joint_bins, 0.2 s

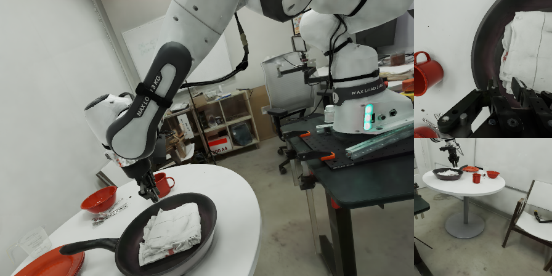R joints 49 61 -43 -86 30 130 -11, 683 147 126, 3 -23 -97, -23 95 -23, 29. Camera 351 672 445, 19 -93 -31, -95 -10 -30

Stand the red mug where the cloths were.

115 128 131 133 131 127 117 80
